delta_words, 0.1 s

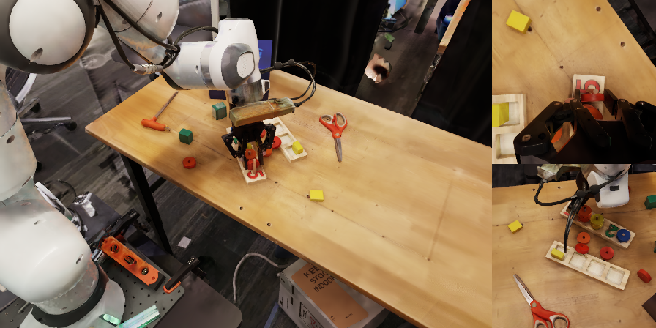R 18 655 588, 13 93 -35, -94 0 -35, 35. Camera 698, 0 75 67, 100 0 0

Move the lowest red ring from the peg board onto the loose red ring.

R up 30 near 2 tipaway 0 close 35
